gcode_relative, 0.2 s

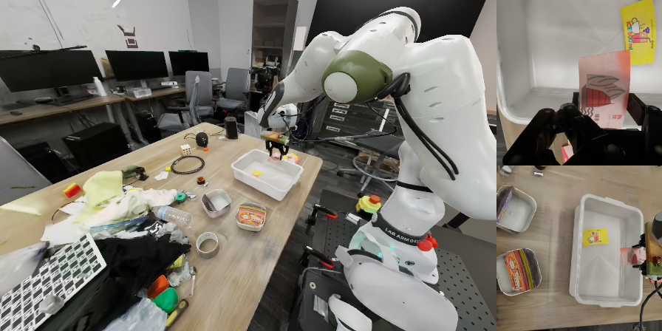R 508 -280 141, -2 0 -100, 100 -9 -2, 58. Camera 276 507 657, 37 -72 -59, -87 -48 3

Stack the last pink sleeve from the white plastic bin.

G91 G1 X-52.4 Y-14.6 Z-4.1 A0.2 B0.1 C16.6 S45.6
